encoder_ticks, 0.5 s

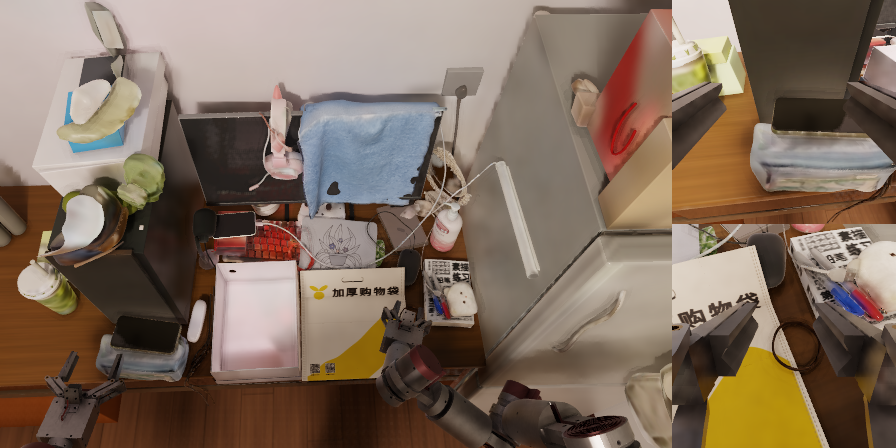R joints -74 95 51 -110 -39 105 59, 434 -231 83, 69 -26 -68, -35 -94 1, 43. L joints 143 106 -89 -124 73 2 -65, 321 459 185, 93 -6 -35, -8 -100 -5, 83. Camera -24 -15 1322, 49 -3 -87, -4 -100 1
1210,3133,2634,795,1608,3243,2724,43,3678,3256,1031,632,2878,2070,1314,83

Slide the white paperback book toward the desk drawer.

1213,3133,2638,794,1606,3243,2719,45,3678,3256,1031,632,2878,2070,1314,83
